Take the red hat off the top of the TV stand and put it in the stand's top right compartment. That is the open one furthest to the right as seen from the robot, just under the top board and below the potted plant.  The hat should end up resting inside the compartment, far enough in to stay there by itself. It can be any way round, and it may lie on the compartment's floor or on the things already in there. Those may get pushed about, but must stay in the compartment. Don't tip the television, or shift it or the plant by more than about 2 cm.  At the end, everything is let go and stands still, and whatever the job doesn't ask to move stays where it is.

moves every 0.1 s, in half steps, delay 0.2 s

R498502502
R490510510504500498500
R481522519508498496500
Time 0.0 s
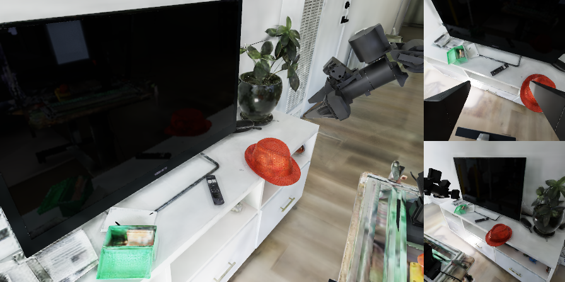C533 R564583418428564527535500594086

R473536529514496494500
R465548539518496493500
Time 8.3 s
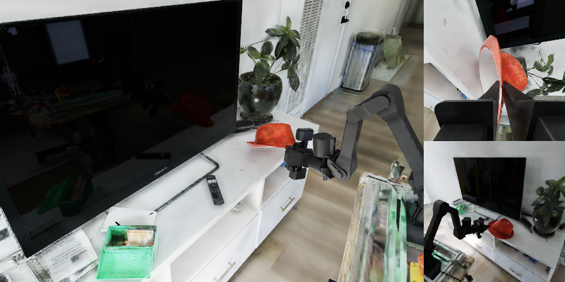C533 R575649474458522588509404528003

R526486499491508520497
R526486499491510520497
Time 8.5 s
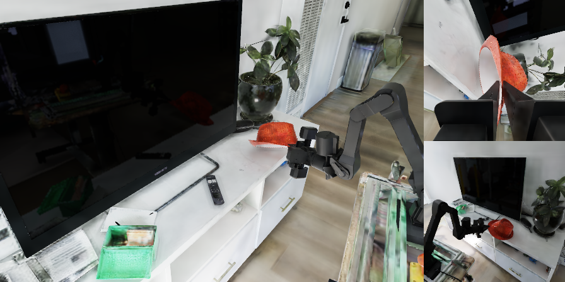C533 R577648474460522589517406531003

R526486499489510522497
R524486499489508522497
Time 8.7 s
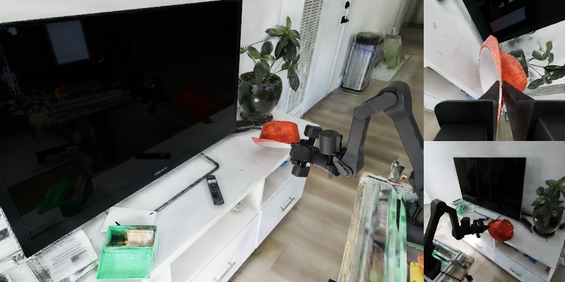C533 R580646474461522590524409533003

R526486499489510520497
R526488497489510518497
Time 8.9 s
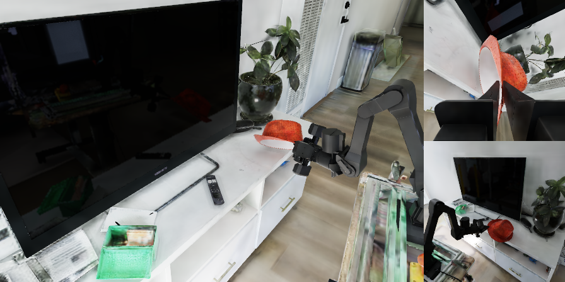C533 R583645474463522590533412535003

R524488499489510518497
R526488501489510516497
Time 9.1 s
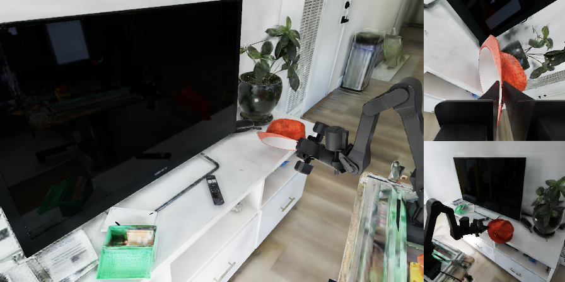C533 R585643474464523590540416537003

R526488499489510516497
R528488499489510518497
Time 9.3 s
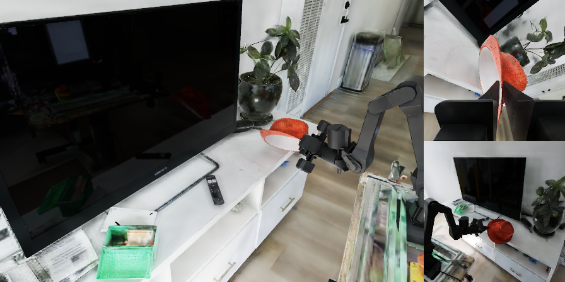C533 R587642474466524591545419538003

R528490497487512516497
R528488499485512517497
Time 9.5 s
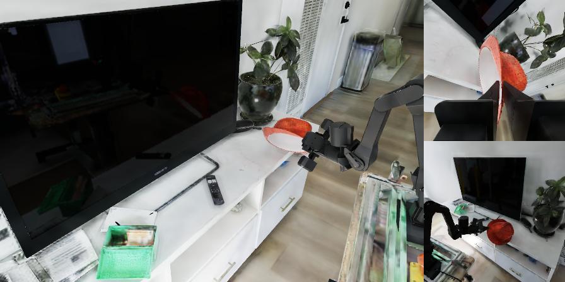C533 R590640474468526591552425540003

R526490497484512515497
R530494497482514515497
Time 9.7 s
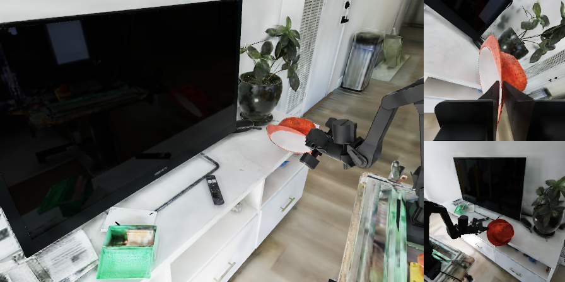C533 R593639474470529591558430541003

R530496497480514515497
R528496497482514515497
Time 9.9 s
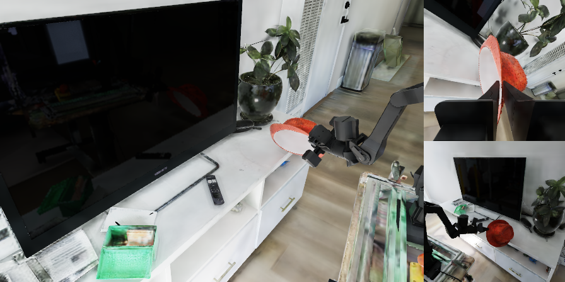C533 R595638474473533591563435542003

R528496497482516513497
R528496495480516513497
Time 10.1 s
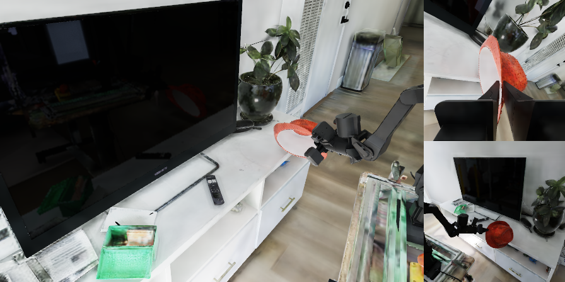C533 R599638473477538590569441543003

R530502495476518511497
R528506497476518513497
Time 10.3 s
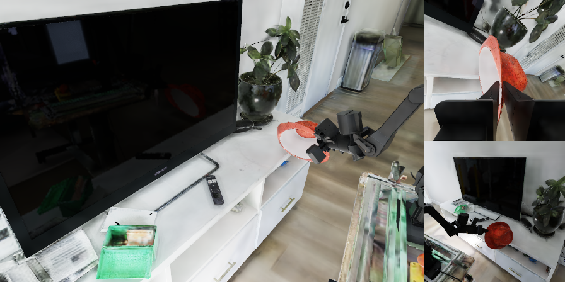C533 R601637473480542588574447542003

R526512499474522513497
R524518499472524513497
